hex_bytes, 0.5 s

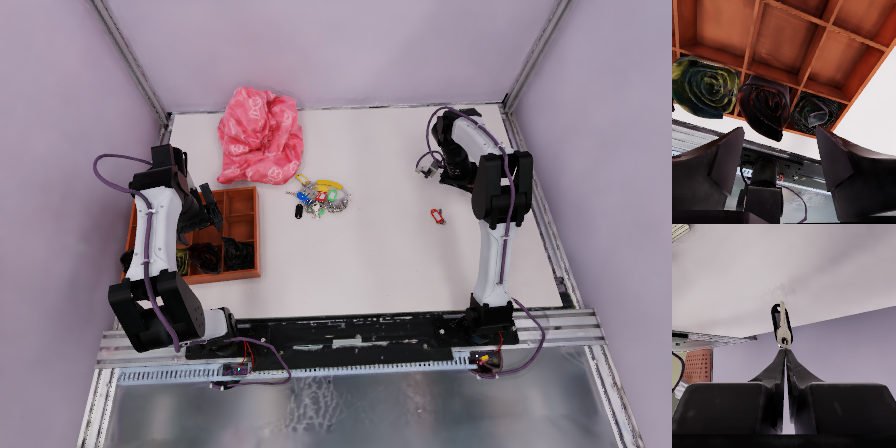R 393 871 547, 43 87 -24, 55 -4 84, 4. L -328 802 399, -12 97 22, 90 1 44, 76. Camera 947, 0 89 47, 100 0 0

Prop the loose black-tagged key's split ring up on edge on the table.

8058068067FB7FE801FFF800800800800800800270
